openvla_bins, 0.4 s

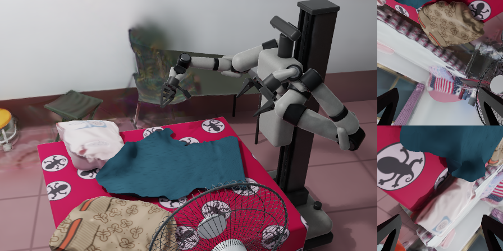R -125 -105 2148, -42 89 -19, 6 -18 -98, 89. L 205 -72 1566, -74 66 14, 59 73 -33, 89. Camera 1275, 0 -83 -56

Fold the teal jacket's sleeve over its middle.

149 174 139 125 124 100 253 128 128 128 128 128 128 252
